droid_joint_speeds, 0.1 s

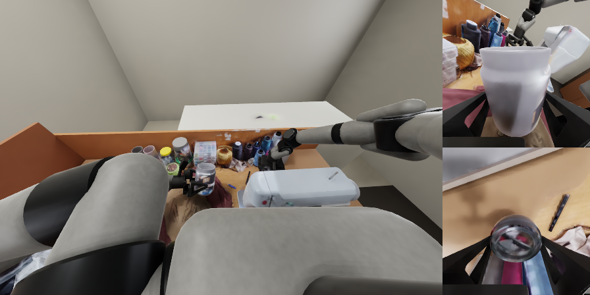R joints -65 35 -93 -68 -43 -36 -37, 450 -202 66, -3 -1 -100, 21 98 -2, 82. L joints -3 81 -43 -112 57 -15 -52, 352 140 138, 16 -96 -23, -85 -25 46, 86. Torso joints 659. Base. Camera 63 62 653, 70 -1 -72, -1 -100 0

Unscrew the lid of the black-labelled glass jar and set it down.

[0.19, -0.15, 0.09, 0.29, -0.20, 0.05, 0.12, 0.53, -0.10, -0.03, 0.01, 0.04, 0.05, 0.31, -0.28, 0.49, 0.000, 0.000, 0.000, 0.00]
